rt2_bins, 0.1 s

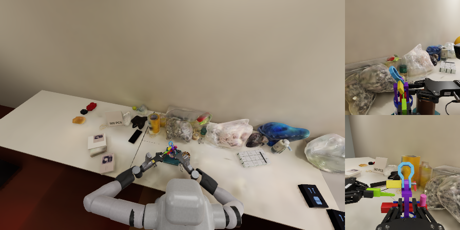R 468 35 194, 79 62 1, 62 -79 0, 20. L 437 120 205, 62 -77 -10, -78 -63 0, 10. Camera -42 72 1269, 65 -1 -76, 0 -100 2

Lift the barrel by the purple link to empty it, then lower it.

0 125 126 128 128 128 128 182 128 128 128 128 128 128 255
